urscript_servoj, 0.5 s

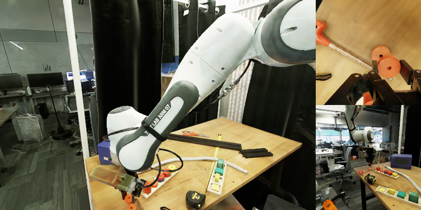R joints 15 24 9 -117 -8 142 97, 552 244 54, 2 0 -100, 92 38 2, 36. Camera 137 472 527, 70 -66 -27, -70 -72 -5
servoj([0.2657, 0.4196, 0.1593, -2.0416, -0.1398, 2.4736, 1.6874])
rq_move(146)

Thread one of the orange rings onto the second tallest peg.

servoj([0.1169, 0.1518, 0.1413, -2.2621, -0.0753, 2.5668, 1.4690])
rq_move(255)
